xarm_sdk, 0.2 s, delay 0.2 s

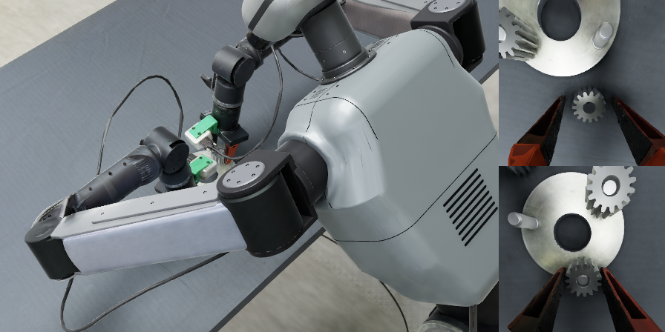R 363 -54 29, 3 20 -98, 99 -16 0, 42. L 309 104 18, 3 -20 -98, -100 -9 -1, 63. Camera -390 706 1218, 43 -49 -76, -75 -66 0
right.set_servo_cartesian([363.1, -54.2, 29.2, -179.7, -11.6, 80.7])
right.set_gripper_position(379)
left.set_servo_cartesian([309.2, 103.6, 17.5, -179.5, -11.7, -84.7])
left.set_gripper_position(573)

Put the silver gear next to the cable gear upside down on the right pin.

right.set_servo_cartesian([363.5, -53.9, 29.2, -179.7, -11.6, 80.7])
right.set_gripper_position(0)
left.set_servo_cartesian([310.2, 102.6, 16.8, -179.6, -12.2, -84.4])
left.set_gripper_position(540)
